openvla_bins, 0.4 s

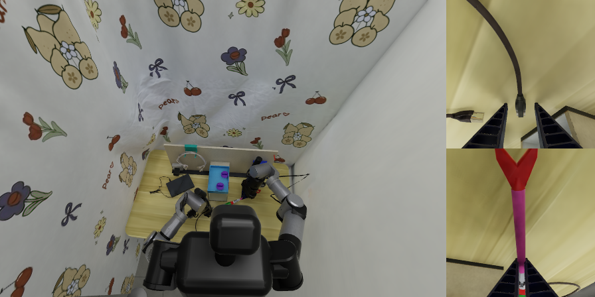R 123 306 1408, -25 66 71, 41 74 -54, 9. L -77 374 1412, 23 40 89, -44 -77 46, 35. Camera 1413, 2 -52 -85

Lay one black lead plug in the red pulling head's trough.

128 128 128 128 128 128 0 128 128 128 127 129 128 0
